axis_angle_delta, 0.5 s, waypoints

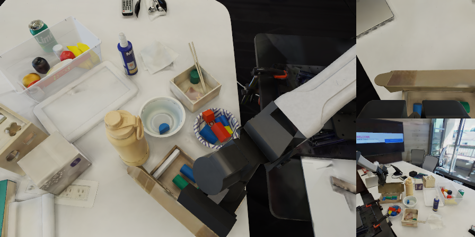R 339 279 180, 24 52 -82, 81 -58 -12, 0. Camera 424 341 723, 3 -45 -89, -100 -7 0

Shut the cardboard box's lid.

position: 7.9 4.5 3.4; rotation: -0.48 -0.41 -0.78 13.3
